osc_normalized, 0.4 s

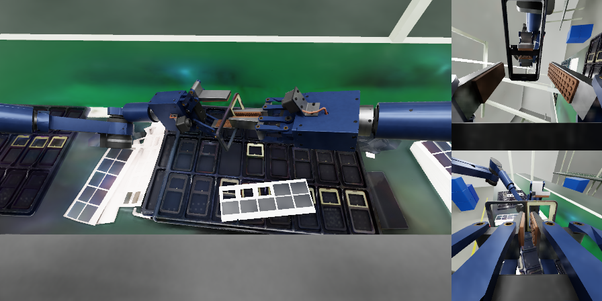R 280 -21 254, 32 88 -34, 94 -34 1, 8. L 307 -8 245, -32 -88 35, -13 -32 -94, 63. Base. Head 0 57. Camera 22 2 545, 55 1 -84, 0 -100 -1

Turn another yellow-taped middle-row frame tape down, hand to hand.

[0.001, -0.003, -0.005, 0.002, 0.012, -0.006, 0.86, -0.009, -0.025, 0.019, -0.006, 0.003, 0.001, -0.12, 0.000, 0.000, 0.000, 0.000, 0.000]
